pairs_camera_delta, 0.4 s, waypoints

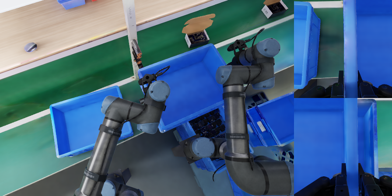R 446 -167 961, -10 9 99, 92 -38 13, 18. L 18 3 905, -9 9 99, 92 -37 12, 18. Camera 1270, 0 -32 -95

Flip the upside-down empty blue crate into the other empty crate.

R: position x=-147 y=+61 z=-18 rotation rx=-0.1 ry=+0.1 rz=+0.1 grip=-17 | L: position x=-147 y=+60 z=-19 rotation rx=+0.1 ry=+0.0 rz=+0.0 grip=-17
